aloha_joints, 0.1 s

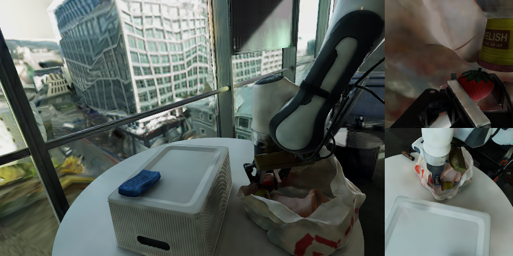R joints -6 19 4 -136 -21 159 51, 520 -17 80, 7 -12 -99, 57 82 -5, 42. Camera 175 449 498, 80 -50 -34, -56 -82 -11
[-0.105, 0.326, 0.071, -2.380, -0.370, 2.768, 0.894, 0.50]

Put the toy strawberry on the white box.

[-0.105, 0.319, 0.073, -2.385, -0.366, 2.765, 0.891, 0.02]
